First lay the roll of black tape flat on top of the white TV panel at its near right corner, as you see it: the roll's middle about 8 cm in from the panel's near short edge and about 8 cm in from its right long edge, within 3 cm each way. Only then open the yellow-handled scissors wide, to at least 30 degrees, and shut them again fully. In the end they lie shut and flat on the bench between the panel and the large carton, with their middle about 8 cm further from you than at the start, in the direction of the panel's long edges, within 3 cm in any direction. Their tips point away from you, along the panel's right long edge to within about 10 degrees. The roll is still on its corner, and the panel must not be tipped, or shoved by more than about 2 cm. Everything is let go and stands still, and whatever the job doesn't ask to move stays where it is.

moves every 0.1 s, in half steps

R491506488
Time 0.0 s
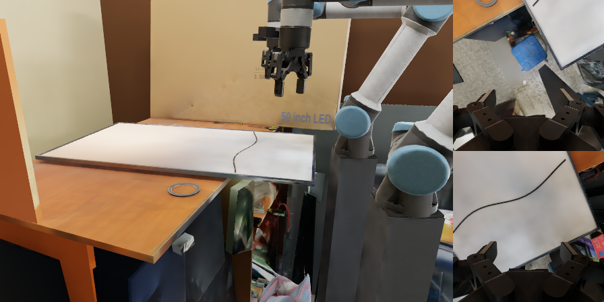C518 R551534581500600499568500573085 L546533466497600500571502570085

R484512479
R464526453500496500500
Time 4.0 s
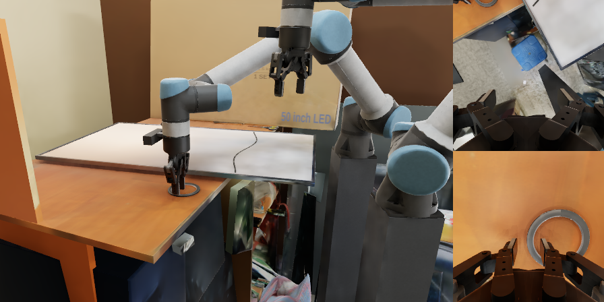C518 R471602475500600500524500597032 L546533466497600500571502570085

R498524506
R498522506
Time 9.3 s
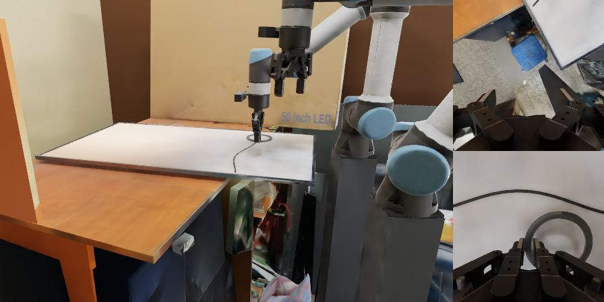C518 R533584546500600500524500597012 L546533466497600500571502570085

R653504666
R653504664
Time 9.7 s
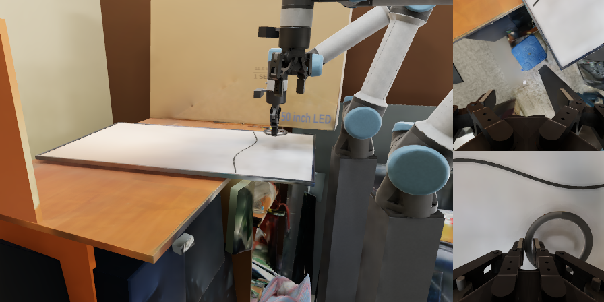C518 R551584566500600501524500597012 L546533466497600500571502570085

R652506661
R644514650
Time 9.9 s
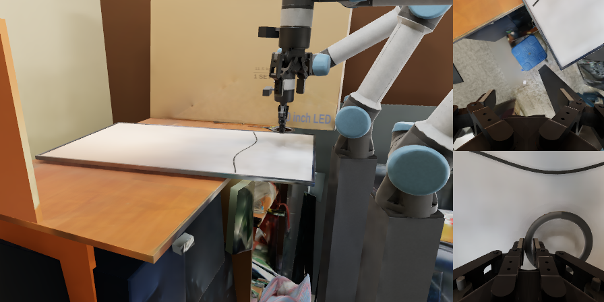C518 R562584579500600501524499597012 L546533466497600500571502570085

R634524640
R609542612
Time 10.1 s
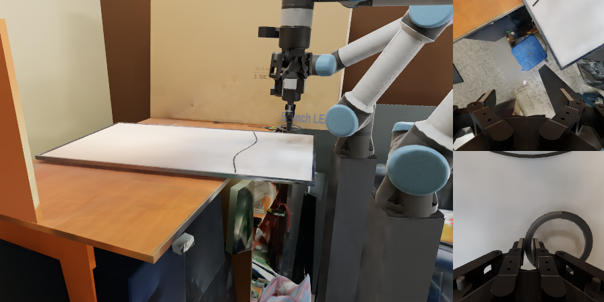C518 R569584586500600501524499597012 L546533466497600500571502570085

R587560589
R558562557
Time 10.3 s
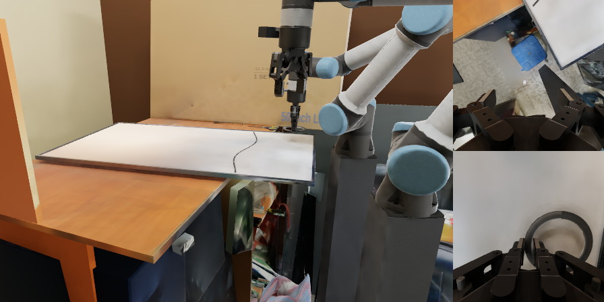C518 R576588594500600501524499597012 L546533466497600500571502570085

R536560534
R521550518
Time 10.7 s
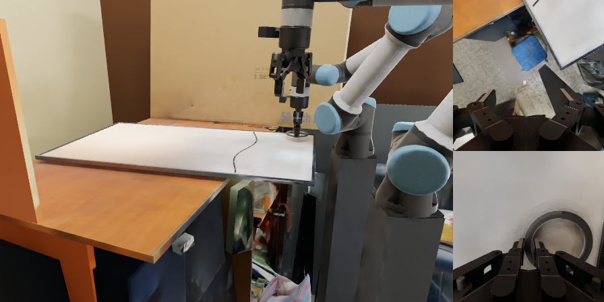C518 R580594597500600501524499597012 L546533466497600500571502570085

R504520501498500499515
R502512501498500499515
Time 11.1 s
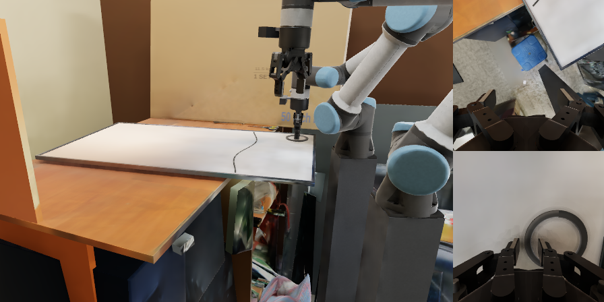C518 R580595598500600501524499597027 L546533466497600500571502570085

R501504498
hold
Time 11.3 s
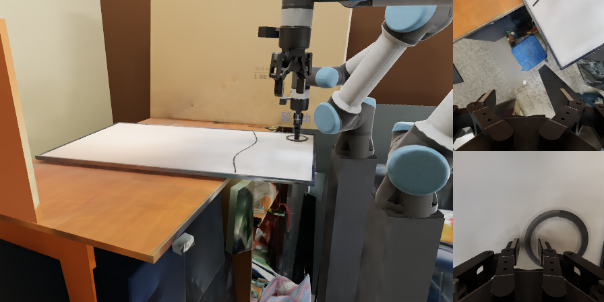C518 R580596598500600501524500597027 L546533466497600500571502570085

hold
hold
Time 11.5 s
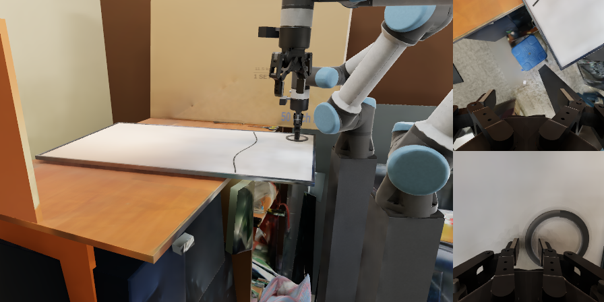C518 R580596597500600500524500597027 L546533466497600500571502570085

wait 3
R499486502
R499472502
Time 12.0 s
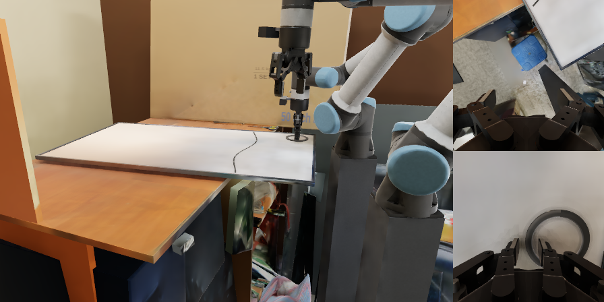C518 R580596597500600500524500597027 L546533466497600500571502570085

R496452516
R494434530
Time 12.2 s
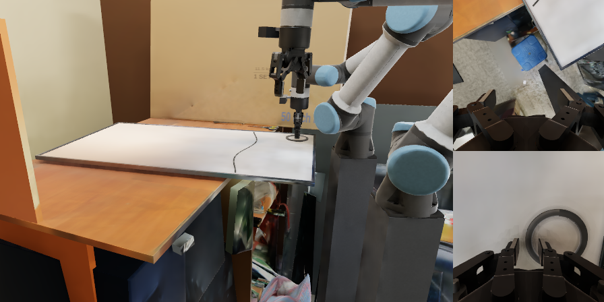C518 R580594597500600500524500597027 L546533466497600500571502570085

R486438563500500494500
R480448591500500489500
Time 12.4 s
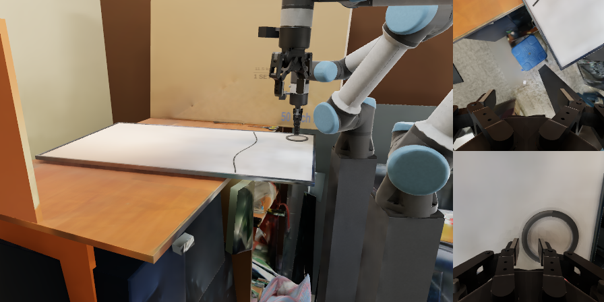C518 R579590600501600499524500597027 L546533466497600500571502570085

R474464631499502478500
R467478661498504470500
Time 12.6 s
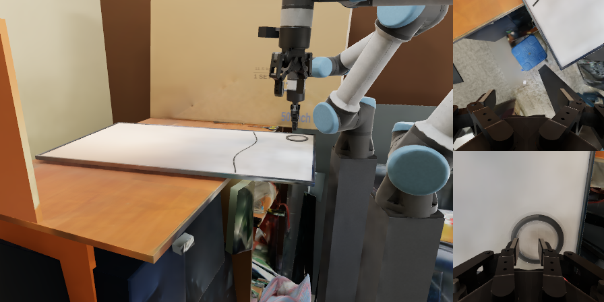C518 R578587607505600499524500597027 L546533466497600500571502570085

R463488684498504459500
R460494700498506453500
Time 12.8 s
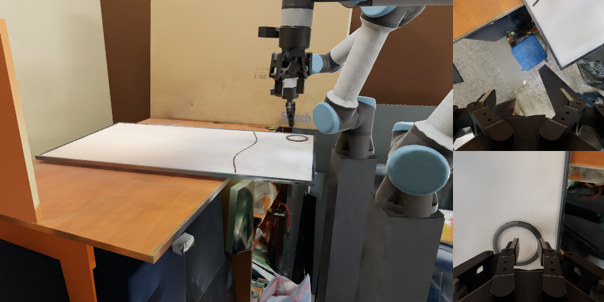C518 R577586615510599498525499597027 L546533466497600500571502570085

R459496708498506448500
R457498712498506448500
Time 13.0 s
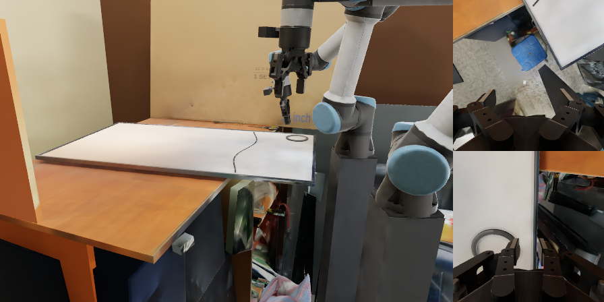C518 R574586630523597497526497596027 L546533466497600500571502570085

R457504712497506450500
R455510711496504452500
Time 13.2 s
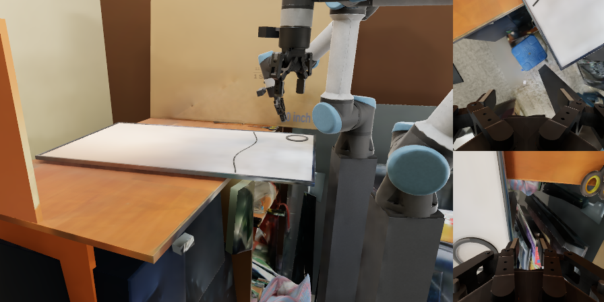C518 R571586642534594496527495596027 L546533466497600500571502570085

R459528696497504463500
R461544677498502471500
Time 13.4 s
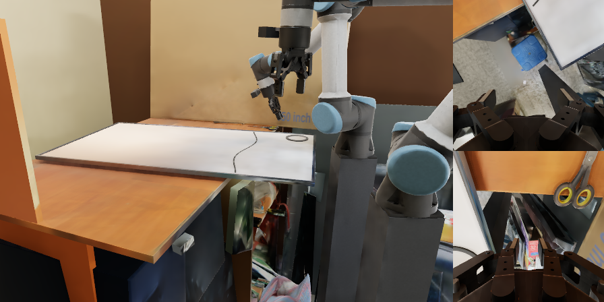C518 R569587652540591495527493596027 L546533466497600500571502570085

R468558646500502483500
R474566618502500490500
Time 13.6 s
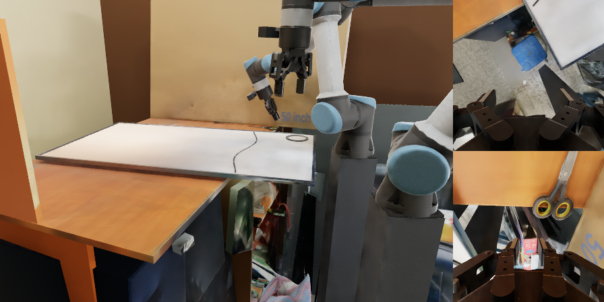C518 R567590662545589494527493596027 L546533466497600500571502570085

R482558585
R486550561
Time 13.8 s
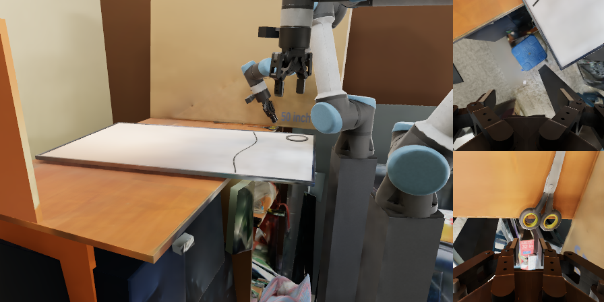C518 R566595669547588494527492596027 L546533466497600500571502570085

R492532540
R495520526
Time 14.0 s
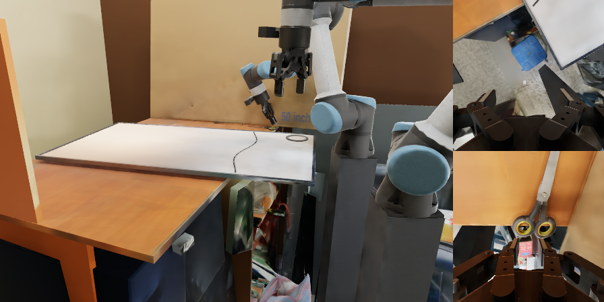C518 R565597672547588494527492596027 L546533466497600500571502570085

R496510516
R497504509
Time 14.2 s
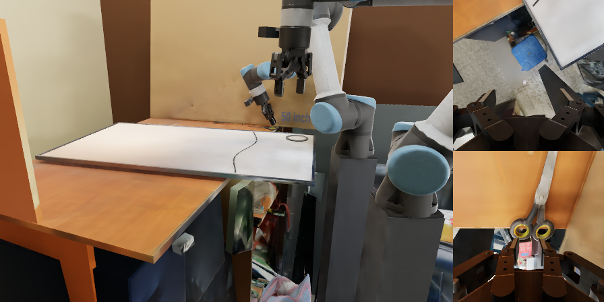C518 R565598672547588494527492596027 L546533466497600500571502570085

R497500508
R498498506
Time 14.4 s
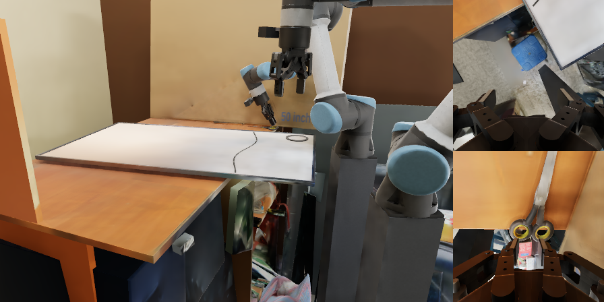C518 R565598673547588494527492596027 L546533466497600500571502570085

R498498506
R499498504
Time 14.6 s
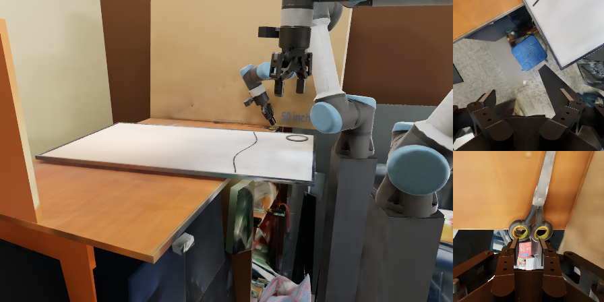C518 R565598673547588495527491596027 L546533466497600500571502570085

hold
hold
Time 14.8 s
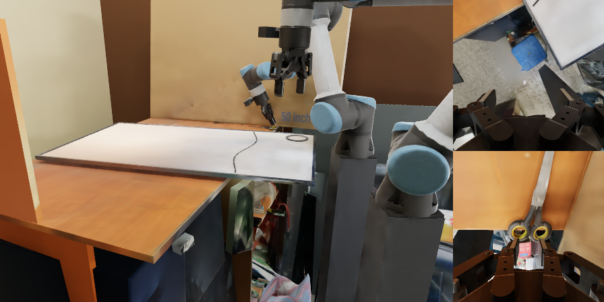C518 R565598673547588495527491596027 L546533466497600500571502570085

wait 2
R502504501498504499500
R503508503498508499500
R502514505498508499500
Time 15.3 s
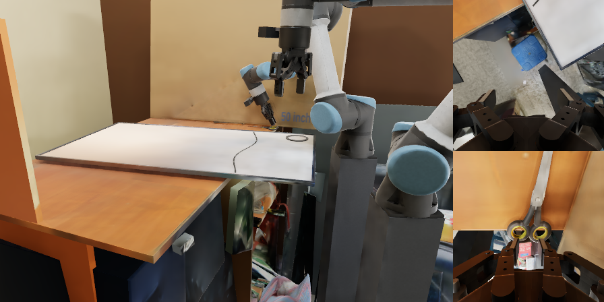C518 R565598674547588494528491596027 L546533466497600500571502570085

R504516506500510500500
R503520503500506500500
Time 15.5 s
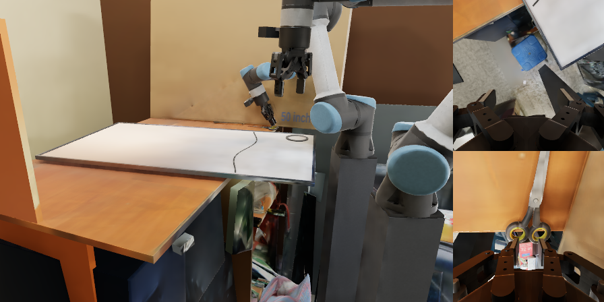C518 R565599674547588493530491595027 L546533466497600500571502570085

R501522503
R500522500
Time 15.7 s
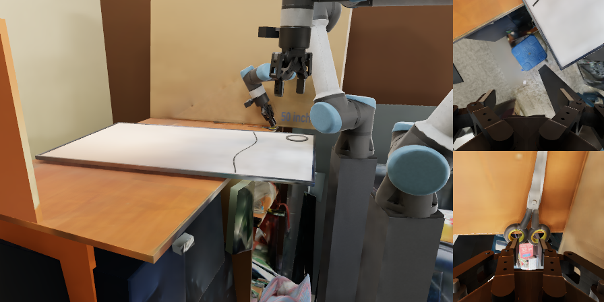C518 R565600675547588493531491595027 L546533466497600500571502570085

R500522500
R501518498
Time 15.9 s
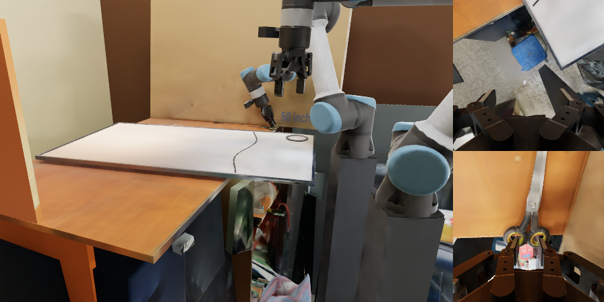C518 R565601675547588493531491595027 L546533466497600500571502570085

R501512496
R502508494
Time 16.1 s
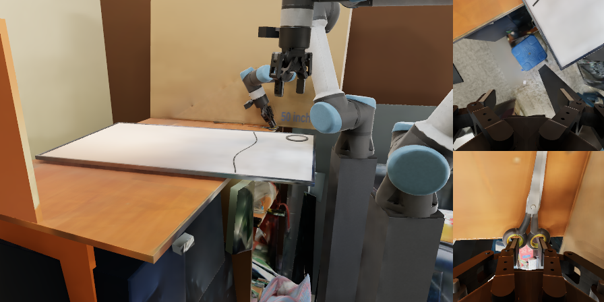C518 R565602675547588493531491595027 L546533466497600500571502570085

R502506494
R502506494
R502504494
R502504494
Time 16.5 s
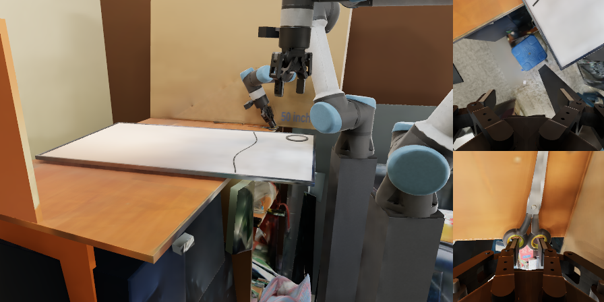C518 R565602675547588493531491595027 L546533466497600500571502570085

R501502496
hold
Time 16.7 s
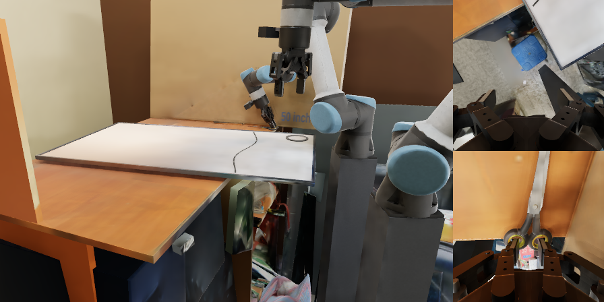C518 R565603674547588493531491595027 L546533466497600500571502570085

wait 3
R495500502
R490502503497498501500
R479502505497496501500
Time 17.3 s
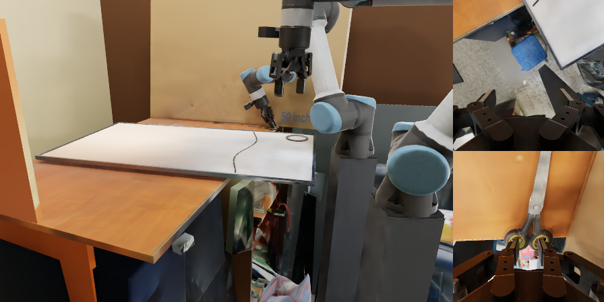C518 R565603674547588493531491595027 L546533466497600500571502570085

R466502507497492501500
R452500508496490501500
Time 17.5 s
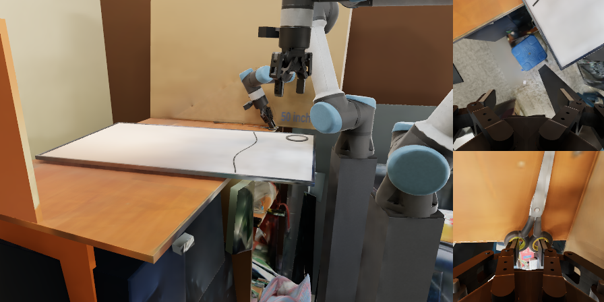C518 R564603674547588492530492595027 L546533466497600500571502570085

R443500511496488501500
R436500513495486502516
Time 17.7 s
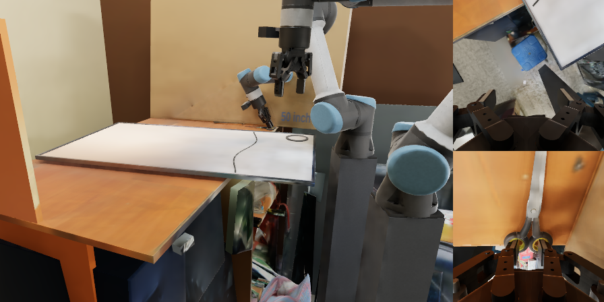C518 R561603675547588492528493596027 L546533466497600500571502570085

R431502513495484502516
R431504513495484502527
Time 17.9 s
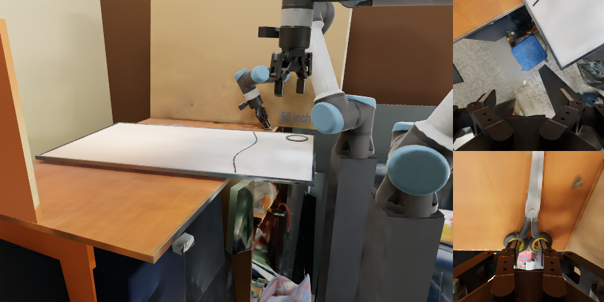C518 R557603676547588493525494597033 L546533466497600500571502570085

R431504513497484501527
R440504512497486501523
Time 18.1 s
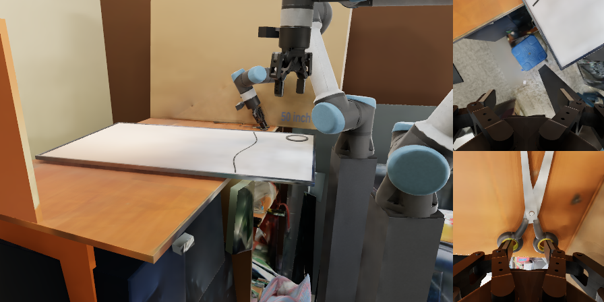C518 R554604676547588493523495597043 L546533466497600500571502570085

R447504513499488502519
R461504509499490502515
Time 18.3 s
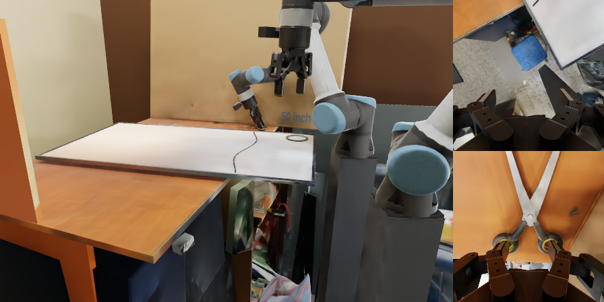C518 R550604677547588494520496598058 L546533466497600500571502570085

R472504507500494500514
R482502504500496500507
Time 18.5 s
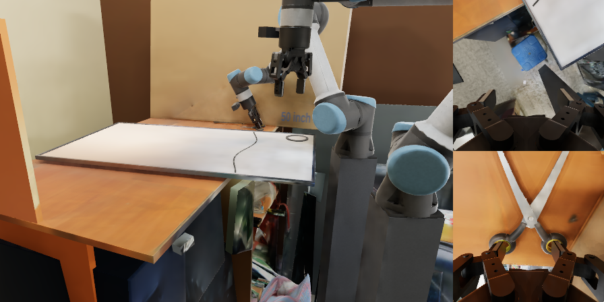C518 R548605677547588495518496598065 L546533466497600500571502570085

R489500502500498500506
R493498502
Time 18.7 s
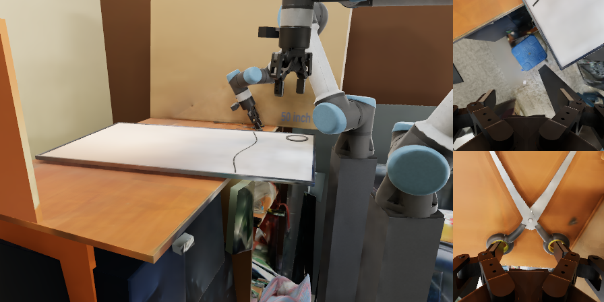C518 R548605678547588495518496598068 L546533466497600500571502570085

R495498502
R495498502
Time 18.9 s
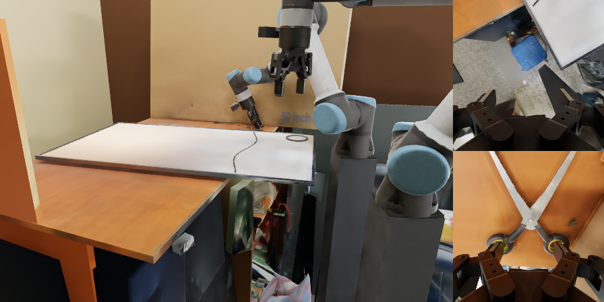C518 R548605678547588495518496598068 L546533466497600500571502570085

R496498501
R497498501
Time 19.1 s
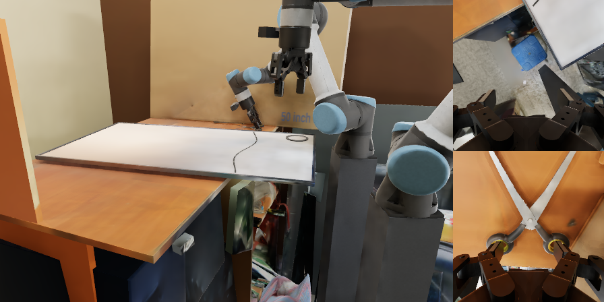C518 R547605678547588495518496598068 L546533466497600500571502570085

hold
hold
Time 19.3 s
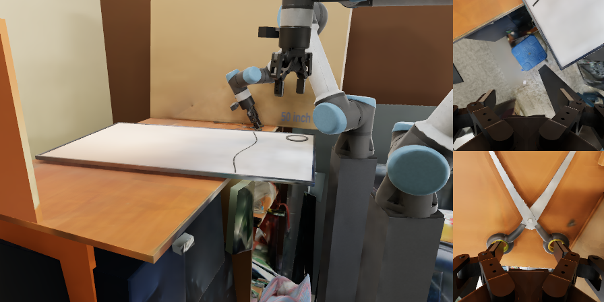C518 R547604678547588495518496598068 L546533466497600500571502570085

hold
hold
R498498499500500500490
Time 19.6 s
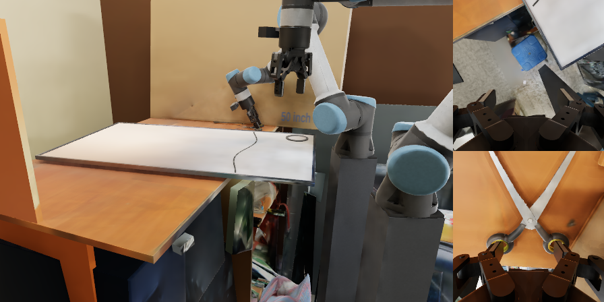C518 R547604678547588495517496598068 L546533466497600500571502570085

R496494501500500500490
R493492502500500500477
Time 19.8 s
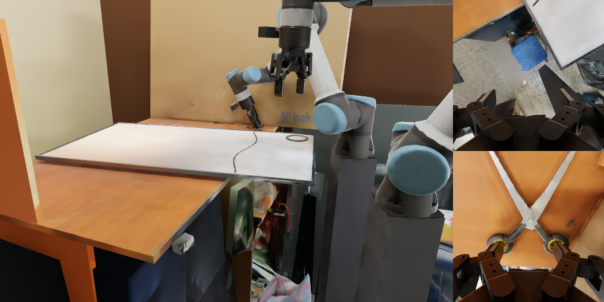C518 R547604678547588495517496598064 L546533466497600500571502570085

R491490501500500500477
R491492501500500500471
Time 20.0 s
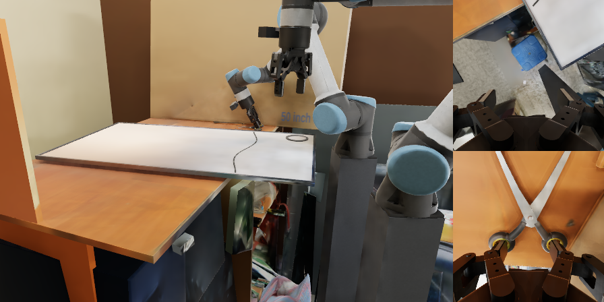C518 R546604678547588495517496598053 L546533466497600500571502570085

R491494501500500500473
R493496502500500500469
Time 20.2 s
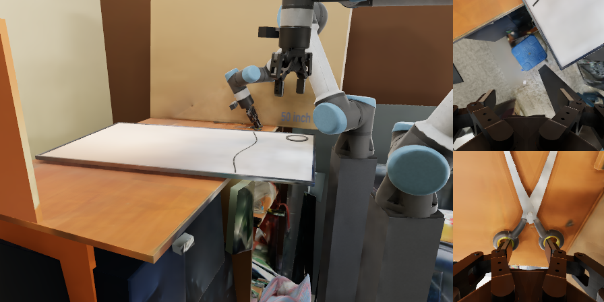C518 R546603678547588495517496598039 L546533466497600500571502570085

R493498502500500500471
R496500501500500500483
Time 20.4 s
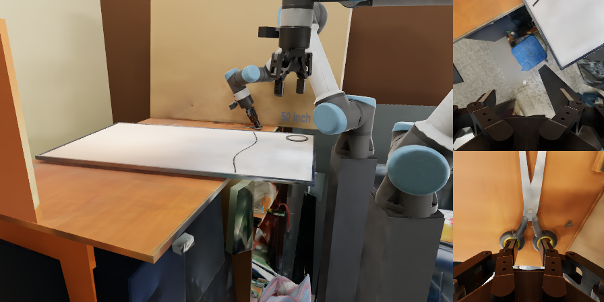C518 R546603678547588495517496598025 L546533466497600500571502570085

R496500499500500500486
hold
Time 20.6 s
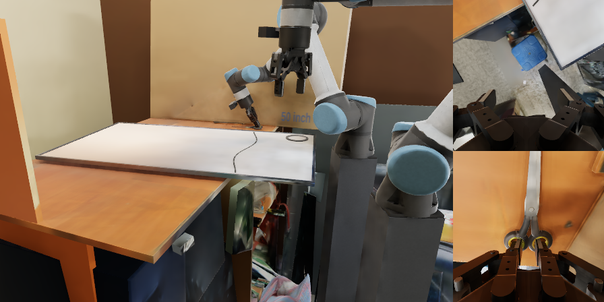C518 R545603678547588495517496598018 L546533466497600500571502570085

hold
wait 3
R500502500500500500509
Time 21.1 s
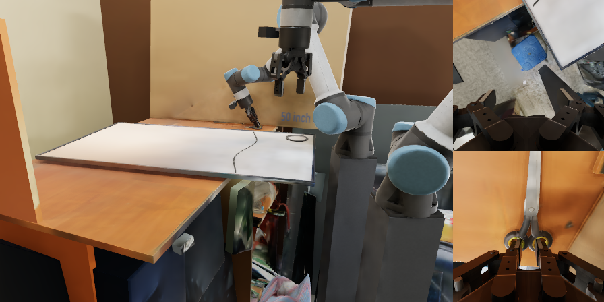C518 R545603678547588495517496598018 L546533466497600500571502570085

R500502500500500500509
R500490500500500500509
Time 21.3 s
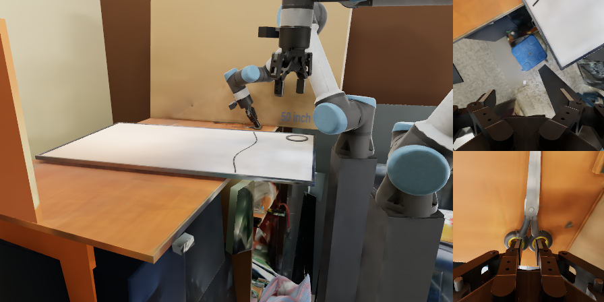C518 R545603678547588495517496598022 L546533466497600500571502570085

R500476500500500500509
R500448500
